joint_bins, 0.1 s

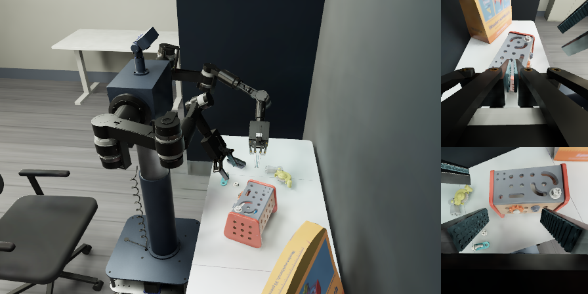R joints 1 71 -105 60 93 106, 397 -124 248, 50 -9 -86, -32 -94 -9, 84. L joints 12 72 -54 47 -56 -106, 508 -48 246, -1 -79 -61, -100 1 1, 4. Camera 478 -1311 1198, -9 82 -56, 99 11 0

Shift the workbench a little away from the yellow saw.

128 128 128 128 128 128 254 129 128 128 128 128 129 20
